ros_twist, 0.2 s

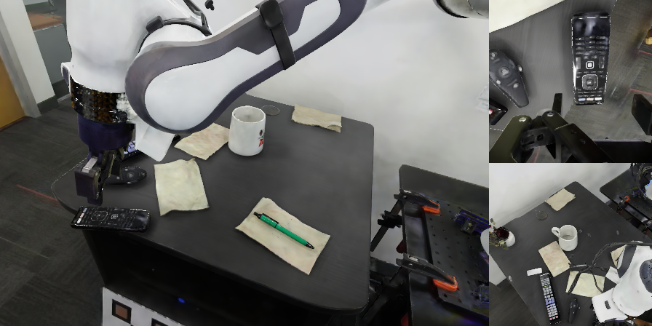R 776 252 103, 21 6 -98, -29 96 0, 72. Camera 444 525 481, 22 -74 -63, -93 -35 9

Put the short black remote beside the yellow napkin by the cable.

twist: {linear: {x: 0.004, y: 0.004, z: -0.013}, angular: {x: 0.00, y: 0.02, z: 0.01}}
gripper: {position: 0.072}
